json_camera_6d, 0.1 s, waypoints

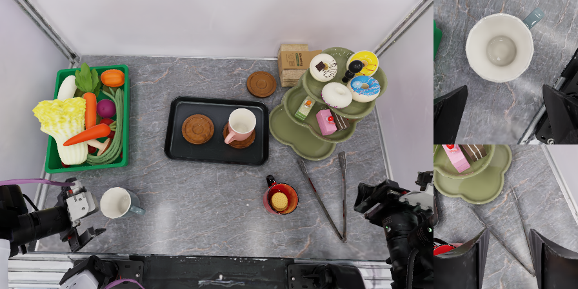R 361 104 526, 30 -63 72, 94 33 -10, 51. L -314 176 608, 58 -6 81, 48 83 -28, 92. Camera 766, 0 -31 -95
{"right": {"position": [0.361, 0.104, 0.526], "rotation": [0.175, -0.705, -0.687, 0.937, 0.333, -0.103], "gripper": 0.051}, "left": {"position": [-0.314, 0.176, 0.608], "rotation": [0.658, -0.550, -0.515, 0.479, 0.833, -0.277], "gripper": 0.092}}

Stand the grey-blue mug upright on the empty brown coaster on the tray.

{"right": {"position": [0.361, 0.104, 0.526], "rotation": [0.177, -0.706, -0.686, 0.937, 0.333, -0.101], "gripper": 0.050}, "left": {"position": [-0.298, 0.169, 0.634], "rotation": [0.658, -0.550, -0.513, 0.488, 0.832, -0.266], "gripper": 0.093}}
